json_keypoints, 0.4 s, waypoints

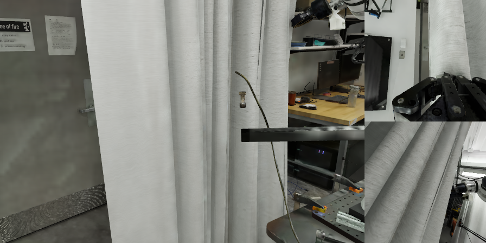R 503 -81 579, 81 29 -51, -35 94 -1, 6. Camera -302 865 548, 83 -47 -30, -50 -87 0
{"arm": {"points": [405.9, -116.5, 639.6, 507.5, -93.2, 578.8, 498.6, -69.2, 578.5]}}

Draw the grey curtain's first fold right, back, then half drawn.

{"arm": {"points": [393.7, -39.5, 639.0, 490.5, 0.5, 579.6, 481.2, 18.1, 579.6]}}
